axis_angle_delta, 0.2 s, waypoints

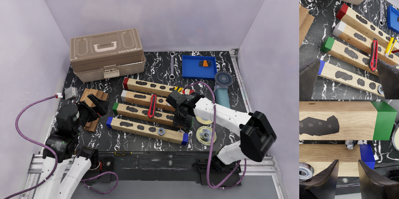R 174 -125 89, 22 -4 -97, -23 -97 -1, 32. L 198 250 253, 92 -14 -36, 7 -85 52, 91. Camera -179 11 947, 51 2 -86, 1 -100 -2

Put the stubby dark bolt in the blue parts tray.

right position: 0.5 0.6 -3.0; rotation: 0.64 -0.70 0.31 1.6; gripper: 3.2
left position: 0.0 0.0 0.0
